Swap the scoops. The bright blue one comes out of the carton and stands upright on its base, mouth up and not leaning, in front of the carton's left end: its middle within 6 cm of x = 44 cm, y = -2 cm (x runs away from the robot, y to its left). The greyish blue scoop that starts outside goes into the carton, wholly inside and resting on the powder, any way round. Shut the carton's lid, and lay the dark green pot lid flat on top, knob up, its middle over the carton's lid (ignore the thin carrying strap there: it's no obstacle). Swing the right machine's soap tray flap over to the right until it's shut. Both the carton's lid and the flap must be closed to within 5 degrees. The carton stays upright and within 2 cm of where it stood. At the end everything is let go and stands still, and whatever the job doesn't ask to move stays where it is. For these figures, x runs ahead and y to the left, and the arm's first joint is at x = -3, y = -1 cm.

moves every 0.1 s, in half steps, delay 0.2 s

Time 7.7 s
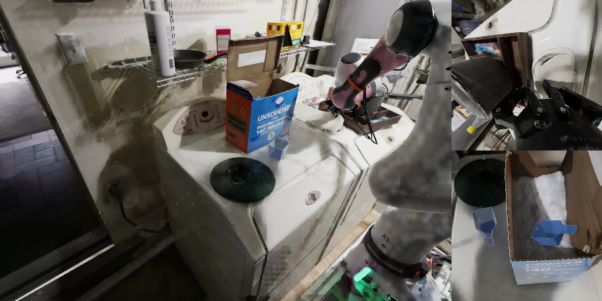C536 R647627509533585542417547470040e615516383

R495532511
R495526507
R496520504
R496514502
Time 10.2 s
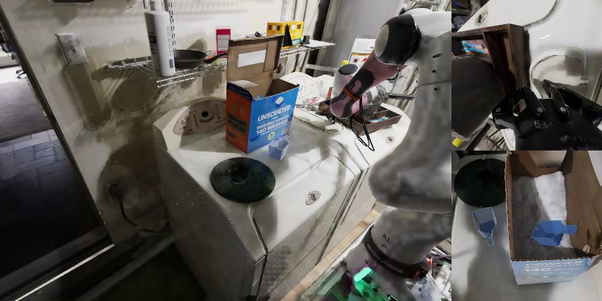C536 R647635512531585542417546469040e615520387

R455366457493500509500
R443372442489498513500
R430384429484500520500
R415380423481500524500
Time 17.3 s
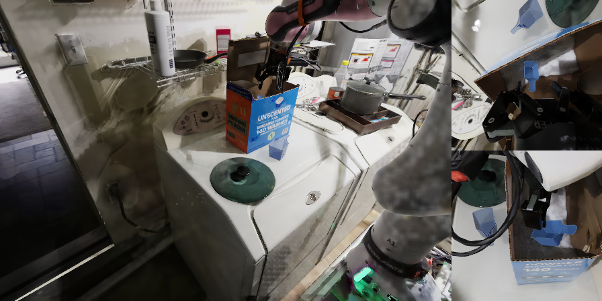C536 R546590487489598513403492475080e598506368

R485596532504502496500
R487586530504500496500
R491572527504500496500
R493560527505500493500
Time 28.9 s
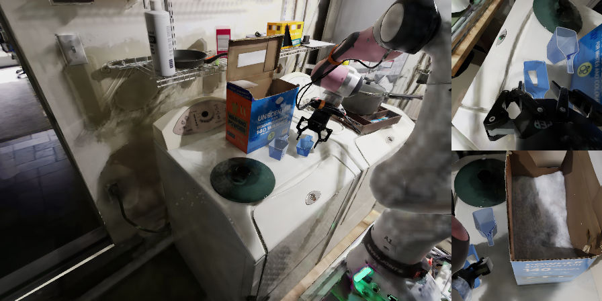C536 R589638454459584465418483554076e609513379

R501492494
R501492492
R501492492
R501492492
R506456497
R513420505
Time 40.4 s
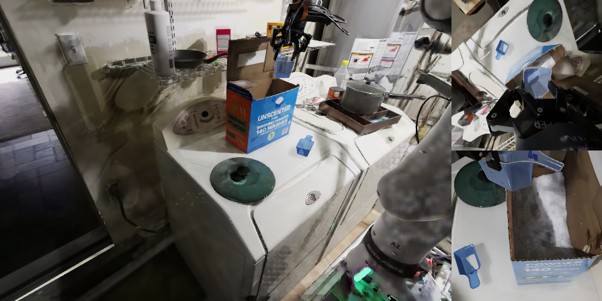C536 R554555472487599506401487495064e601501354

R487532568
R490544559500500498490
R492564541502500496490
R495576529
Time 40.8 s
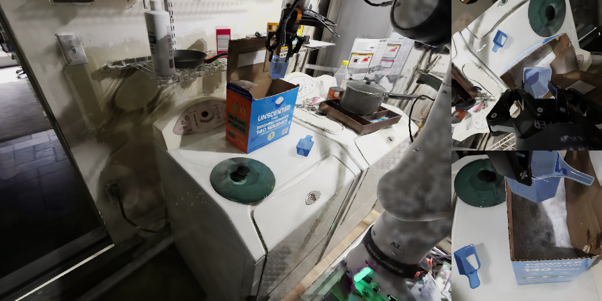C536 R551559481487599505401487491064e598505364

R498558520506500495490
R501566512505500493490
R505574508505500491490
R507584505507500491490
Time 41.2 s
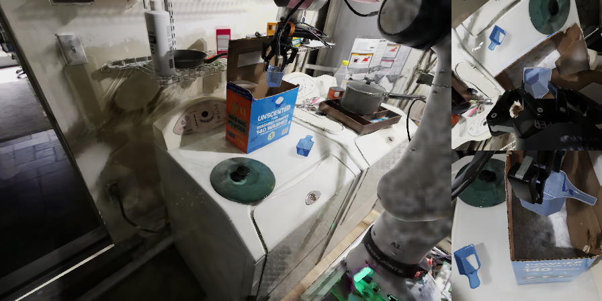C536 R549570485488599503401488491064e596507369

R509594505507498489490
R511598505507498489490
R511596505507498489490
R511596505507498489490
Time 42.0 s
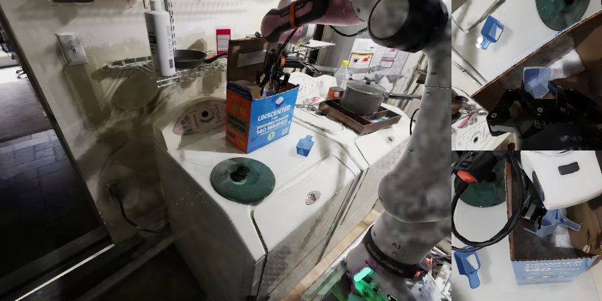C536 R548597485493600501401493488064e594510372

R511540505507500493490
R511528507508502495490
R511524507510502495490
R511520507510502495490
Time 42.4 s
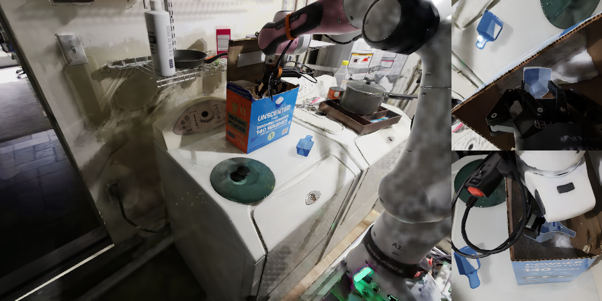C536 R547605485495600501401495488064e593511374

R511516505508502495490
R510514503508502495490
R511514505508502495490
R511516505508502495490
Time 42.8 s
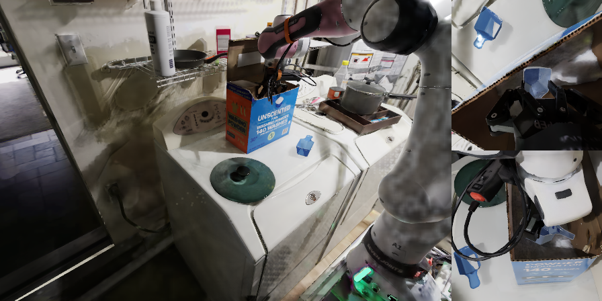C536 R547607485495600501401495487064e592511375

R511516505508502495490
R511518505508502495490
R511516505508502497490
R511512505508502497490
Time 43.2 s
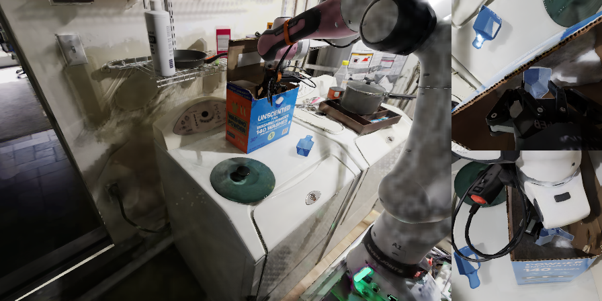C536 R548609485495600501401495488064e592512375

R510510503508502495490
R510510501506502495490
R508510501506502495490
R508510499506502495490
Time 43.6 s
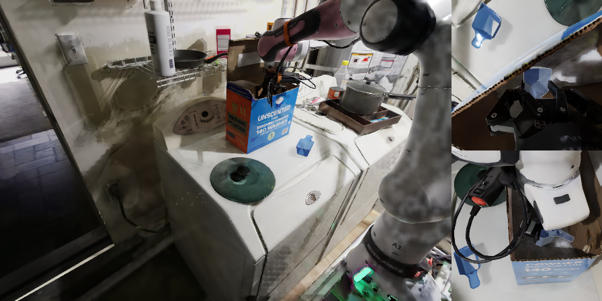C536 R548609485495600502401495488064e592512375

R508508495
R505506491
R505504489
R505504489498502500514
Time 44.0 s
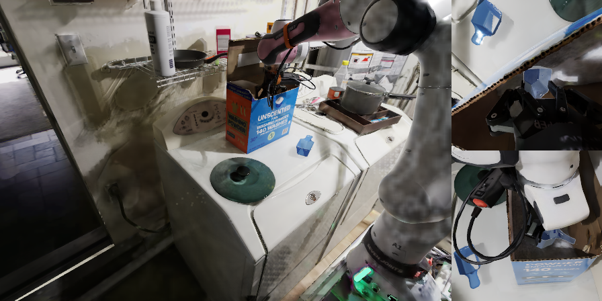C536 R548610487496600505401497487064e592512375

R505504489498502500514
R505504489498502500514
R503500492498502500508
R500490500
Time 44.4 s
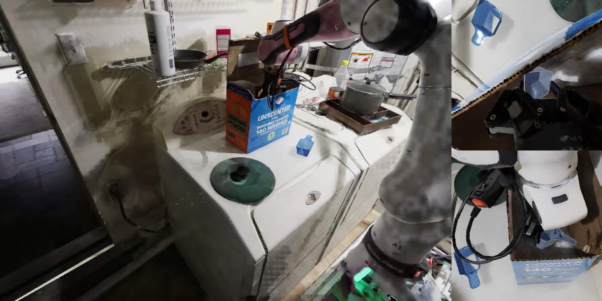C536 R549611485497600504401497488078e592511375

R498486504
R498486504
R498490502
R498494502
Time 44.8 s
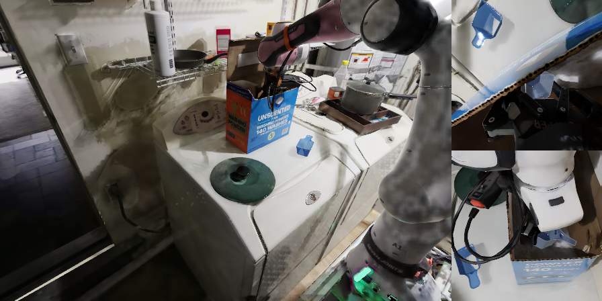C536 R549611485497600504401497488078e592511374

hold
hold
R502460500
R504418500498502504500
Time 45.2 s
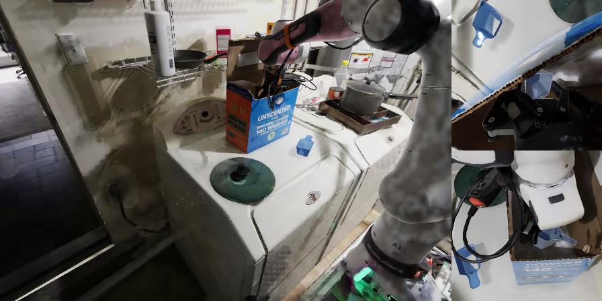C536 R549610485497600505401497488078e593511373

R506380499499502506500
R508358497499502510500
R508354495499502510500
R506360495497502510500
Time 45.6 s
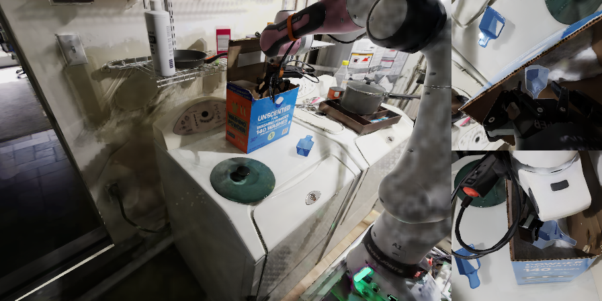C536 R550597486495600506401496490078e594509371

R499366494501494510491
R492370497507488509491
R485370496513480509479
R481370494515474508486
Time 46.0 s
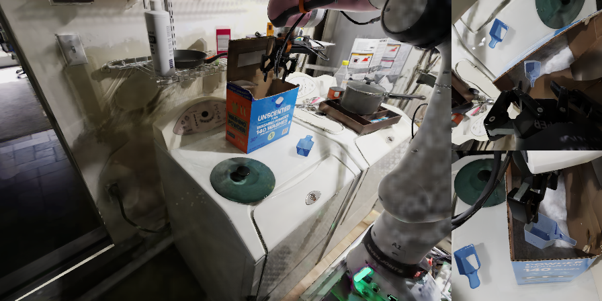C536 R551577485492599509401493491072e596506366

R477368490519470508474
R475368489519468506484
R479410488513474505486
R483452492504482504495
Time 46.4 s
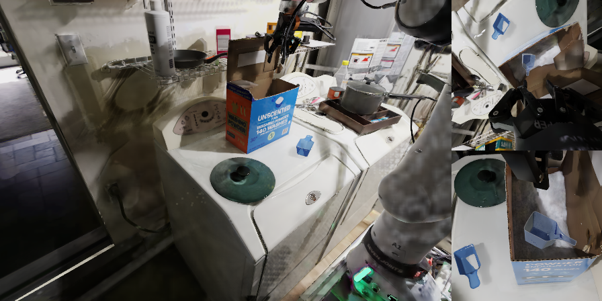C536 R550557485488598518402491482050e598503361

R488488497500488502500
R488506501498490500500
R488508501496490500500
R488508501496490500500
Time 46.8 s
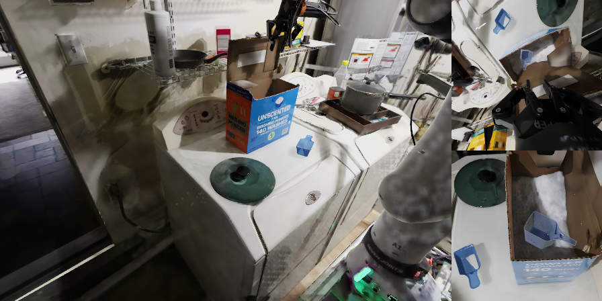C536 R549547484486596522403491476040e599502357

R488506503498492502500
R493502507
R495498507
R499496506
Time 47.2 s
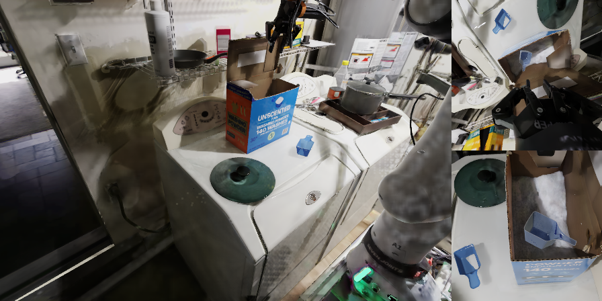C536 R548548483485597520404491472040e599502358

R500496504
hold
hold
hold
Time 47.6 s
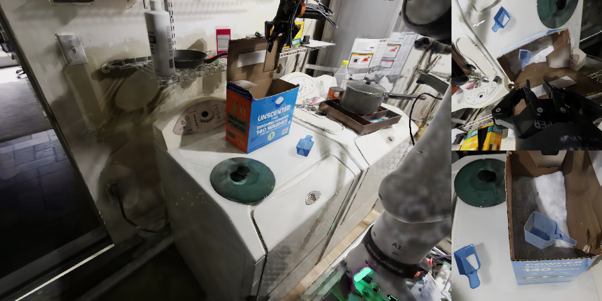C536 R547548484484597521405491472040e598502359

hold
hold
hold
R494458503506492501485
R487414507514482502485
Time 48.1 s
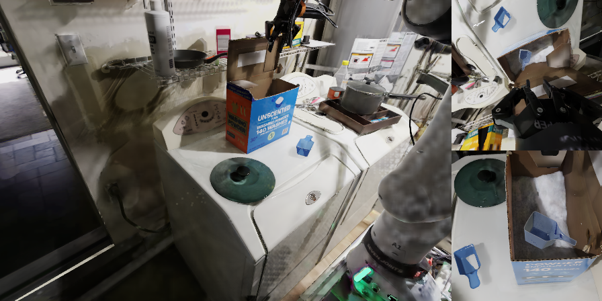C536 R547548484484597521405490472040e598502359

R474380521521474504471
R465366532525468505481
R453402551523470504479
R443442569520472502487
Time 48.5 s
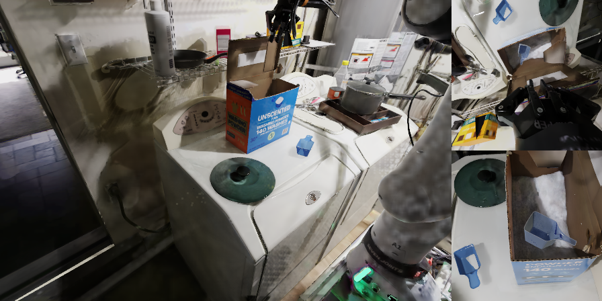C536 R544533486479594527409492460017e598503360

R436476581518476498500
R432498592516478498500
R428504594516478498500
R428502594518478498500
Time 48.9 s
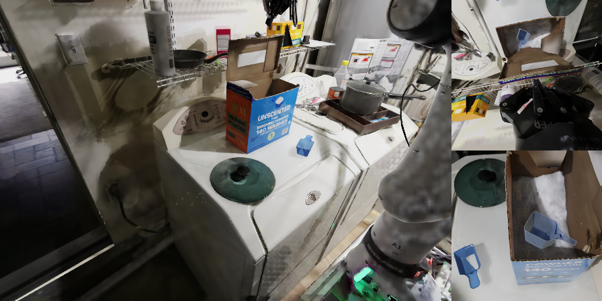C536 R538526492475591532414495449004e595506366

R437524583516484498490
R447544570512490499496
R463562548508496499500
R477568531508498499500
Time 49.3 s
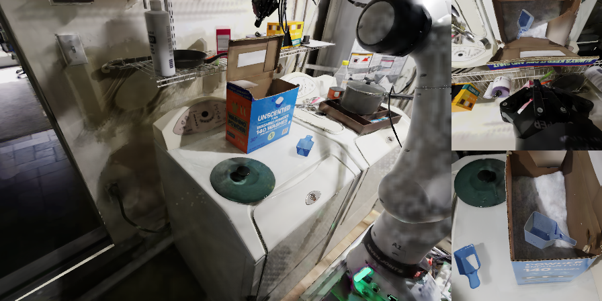C536 R529529503472590534420498440002e591513377

R491566509506500497500
R503566490
R520540462499500494500
R536514440497500492500
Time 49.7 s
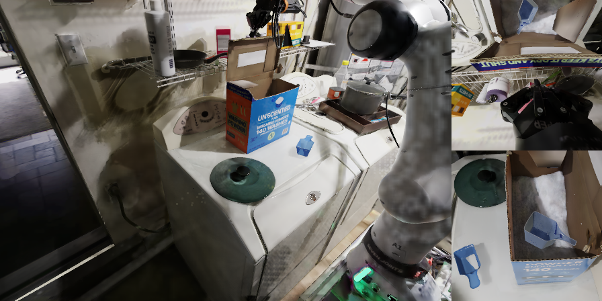C536 R526540509471589535421498439000e589516380

R554494420495500490500
R568490406493500489500
R562494419493500489500
R563510417491502487500
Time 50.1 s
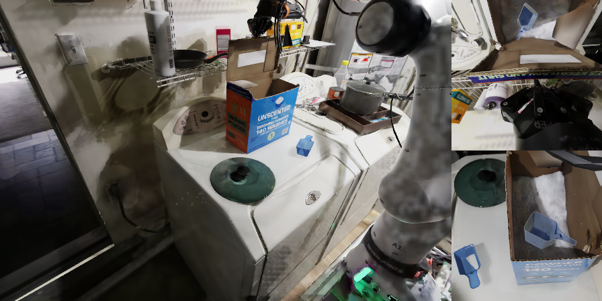C536 R529543503473591532421498438000e591512375

R565524414489502487500
R564532419491502487500
R567542416490500485500
R569550414488500485500
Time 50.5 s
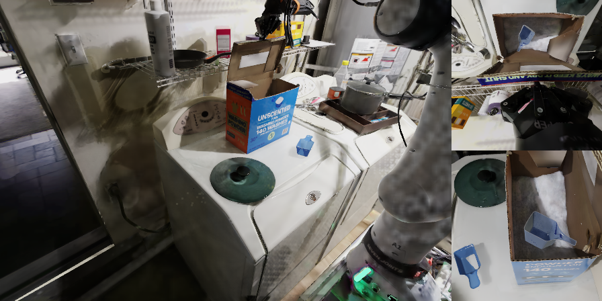C536 R536544494477594526421498439000e595507367

R566550420490500485500
R564562425490502485500
R562572427490502483500
R557568433492500485500
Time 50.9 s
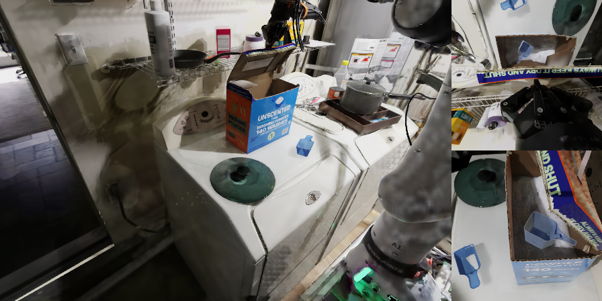C536 R542550485481596520421497439000e597504361

R554576440490500483500
R549574448490500483500
R544570457492500485500
R537564466497500488500
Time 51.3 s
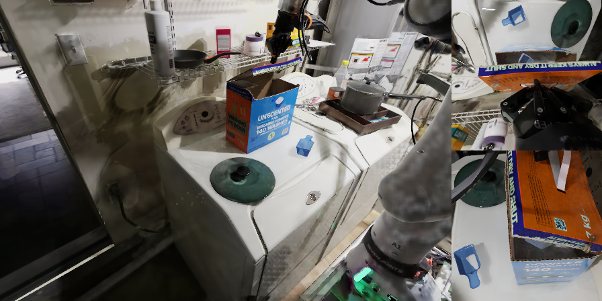C536 R547560478486598513421497439000e599502358

R529554475501500490500
R524544483505500493500
R521528488507500493500
R521522490508500495500
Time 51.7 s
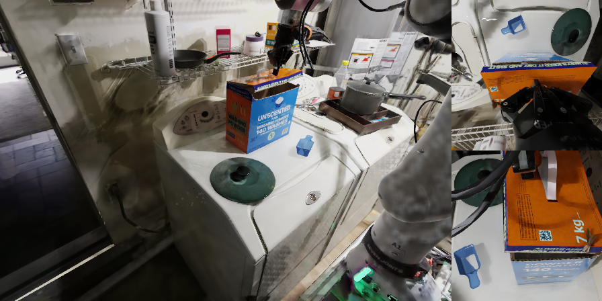C536 R549569475489599508421496439000e599502357

R519518490508500495500
R519514490508500495500
R519514492508500495500
R517514492508500495500
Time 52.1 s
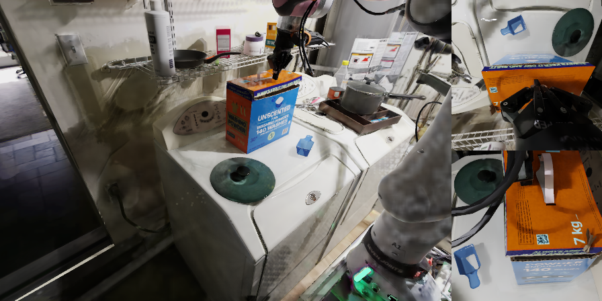C536 R550572475490599508421497439000e599502357

R517514492508500495500
R517514492508500495500
R517514492508500495500
R517516492508500495500
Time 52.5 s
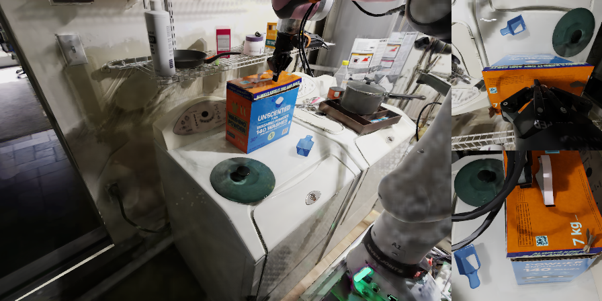C536 R550574475490599507421496439000e599502357

R517514492508500495500
R517514492508500495500
R517514492508500495500
R517514492508500495500
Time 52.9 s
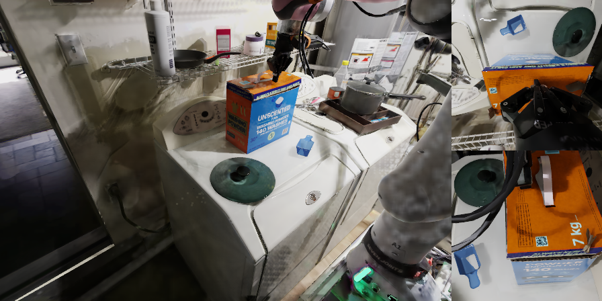C536 R550574475490599508421497439000e599502357

R517514492508500495500
R517514492506500495500
R515514490504500496500
R515514490
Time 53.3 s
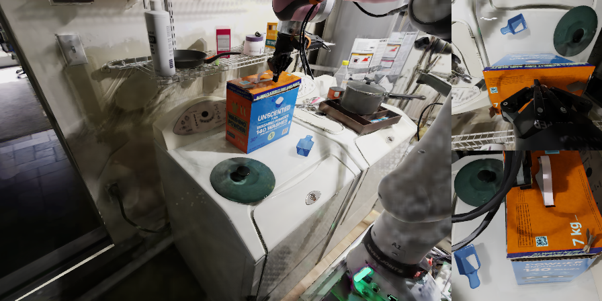C536 R550574475490599510421498439000e599502356

R513514491
R513514491
R511514491
R509514493
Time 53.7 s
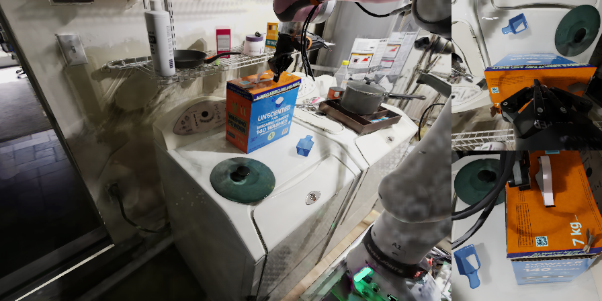C536 R551574475490599511421499439000e600501355

R507514493
R505514493
R505514493
R505514493
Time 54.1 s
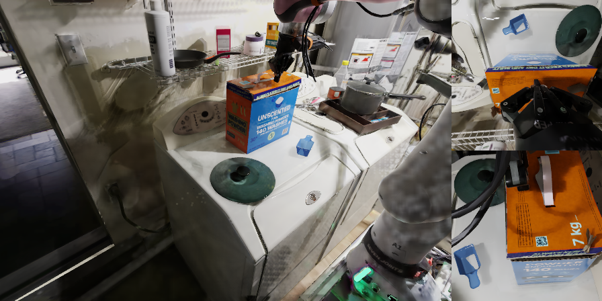C536 R551574474491599512421500439000e600501354

R497476472
R486440449
R476440424496502496514
R466444409498502496514
R461460404498504496511
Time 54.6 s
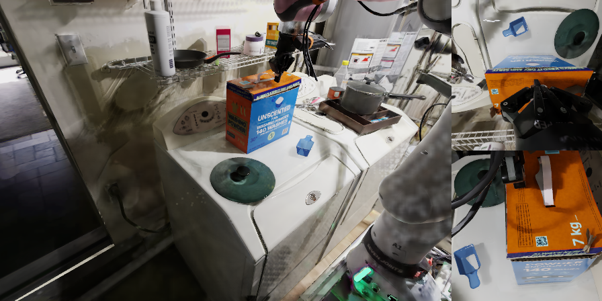C536 R551572471492599511422500438002e600500352

R461478400496506496516
R463492399496506496514
R463498401496506496511
R465500401496506496516
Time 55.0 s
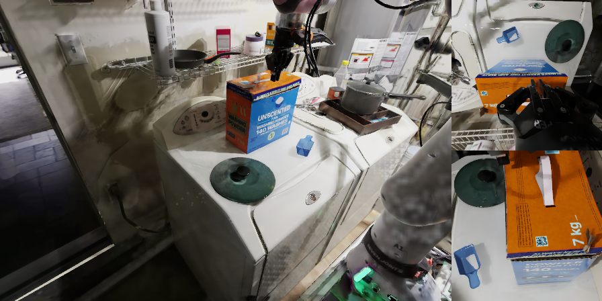C536 R545569457493599508422500437026e602498343

R463502401496506496514
R463502403498506496514
R464508405498506496524
R462514408498506496516
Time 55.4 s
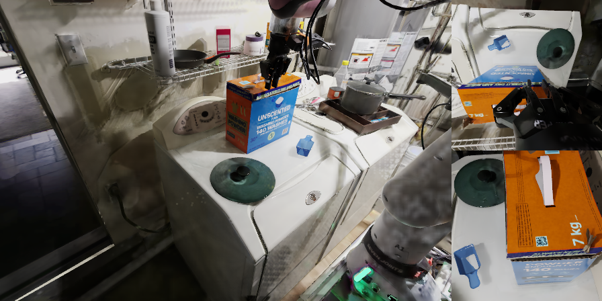C536 R540571445495600506423500437038e604497337

R462520412496506496515
R461530422498508498513
R458538428498508500507
R455542435500508502505
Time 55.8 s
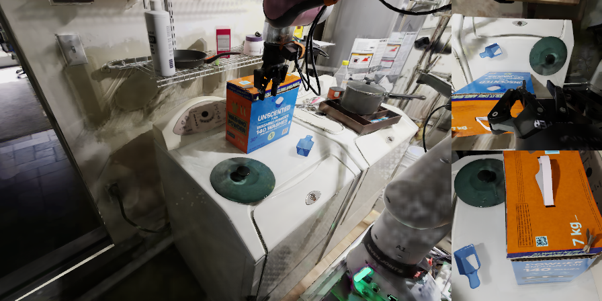C536 R535577429499600502423501437060e606497331

R454550443500506502504
R454556447500506504500
R455560453500508504500
R455564459501508506500
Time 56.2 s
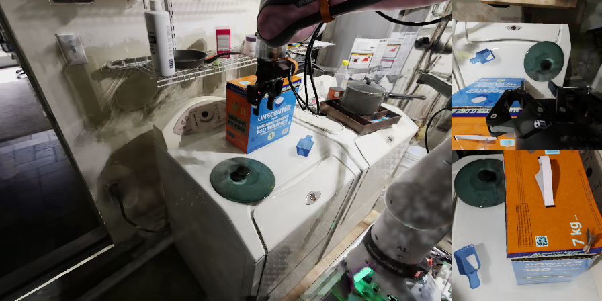C536 R531588420501600501423502436070e606497329

R454568463501508506500
R450570467499508506500
R449574471496508504507
R447576474496508504507
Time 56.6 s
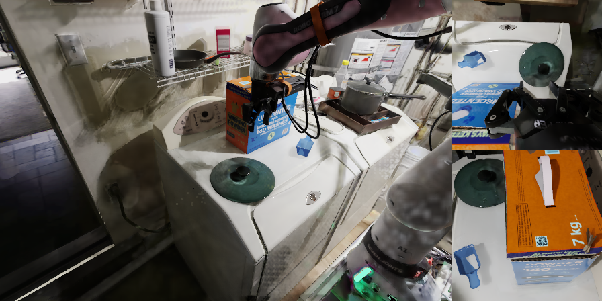C536 R528600414502600502423503436071e605497329

R447572478496508504506
R452550485499508506500
R455538489499508506500
R457530491498508504500
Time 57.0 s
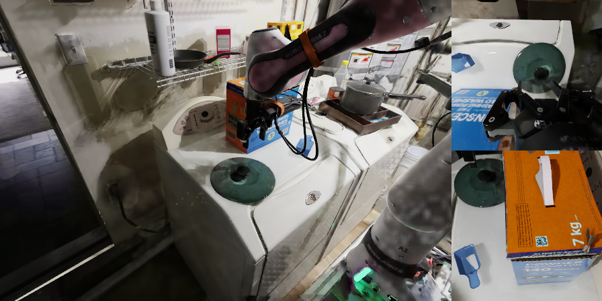C536 R525613410502600501423502436078e602497332

R459526492498508504500
R459522492498508504500
R461518496498508504500
R464514498500508504500
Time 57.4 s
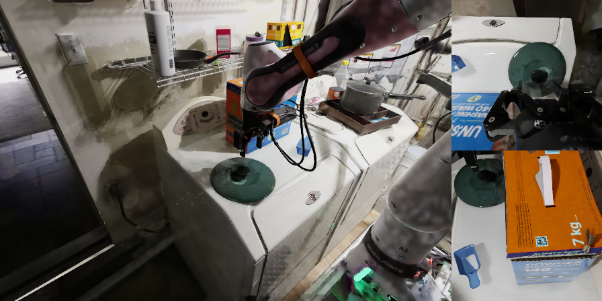C536 R523618408502600500423502437078e600498335

R466510500500506504500
R466508500500506504500
R466508500500506504500
R466506502500508504500
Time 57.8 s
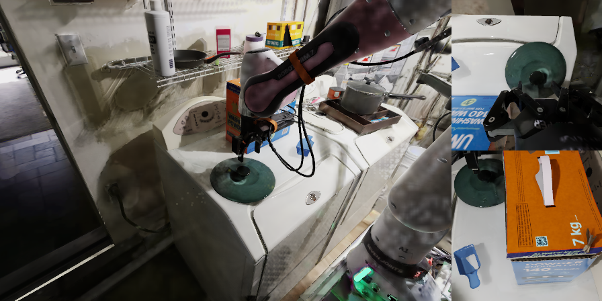C536 R522622406502600500423501436078e598498337

R468502503500508504500
R470496505500508504500
R470492505500508502500
R472490505500506502500
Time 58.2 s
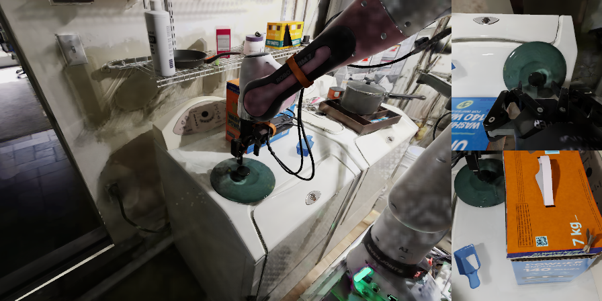C536 R521624406501600500423501437078e598498338

R472490505502506504500
R473490507502506504500
R475490507500506502500
R481492506
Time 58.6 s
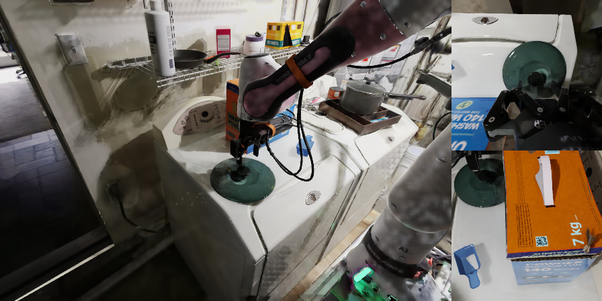C536 R520624406501600500422501437078e597498338

R487494507
R494498505
hold
R504500500
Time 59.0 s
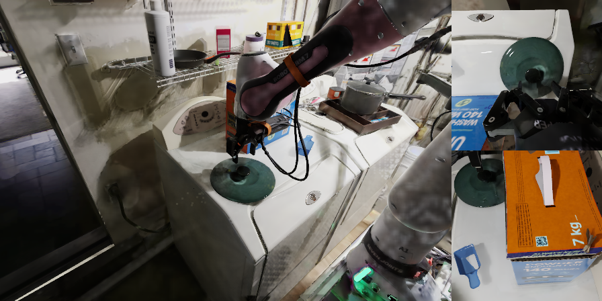C536 R517623407500600501421500439078e597498339

R506498499
R506498499
R504498500
hold
